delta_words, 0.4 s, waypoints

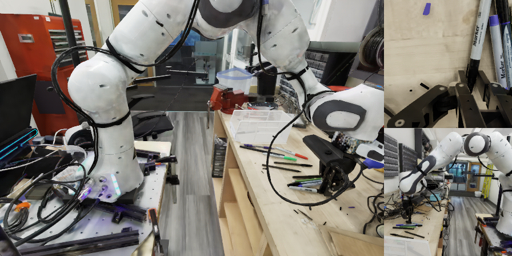R 455 452 455, -3 100 0, 6 0 100, 20. Camera 469, 1 45 89, 100 -2 0

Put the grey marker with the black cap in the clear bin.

R left 43 down 2 away 5 cw 2 tipright 1 close 1
